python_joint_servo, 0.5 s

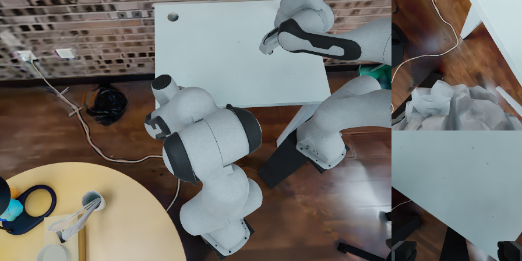R joints -1 -38 0 -158 0 119 44, 326 -281 307, -3 0 -100, 1 -100 0, 78. L joints -15 4 -1 -151 -13 144 21, 370 160 116, -20 -8 -98, 33 -94 1, 59. Camera -44 406 1293, 28 -22 -94, -61 -79 0
right.servo_j([-0.012, -0.655, -0.007, -2.764, -0.006, 2.080, 0.766])
right.gripper.move(0.078)
left.servo_j([-0.261, 0.069, -0.011, -2.643, -0.225, 2.521, 0.369])
left.gripper.move(0.059)

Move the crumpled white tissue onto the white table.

left.servo_j([-0.402, 0.308, -0.112, -2.297, -0.181, 2.428, 0.185])
left.gripper.move(0.057)
